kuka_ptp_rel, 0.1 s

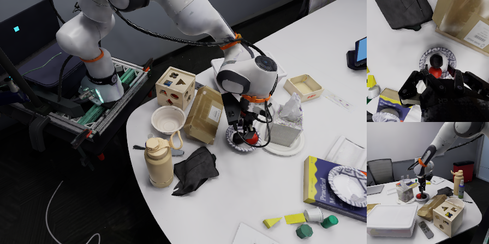R joints 1 36 2 -103 -1 140 -27, 656 22 82, 0 0 -100, -48 88 0, 67. Camera 662 -571 834, -26 56 -79, 91 42 0

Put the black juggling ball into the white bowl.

PTP_REL {A1 -0.03, A2 -0.04, A3 -0.01, A4 0.01, A5 0.01, A6 -0.05, A7 -0.03}
GRIP(66.7)
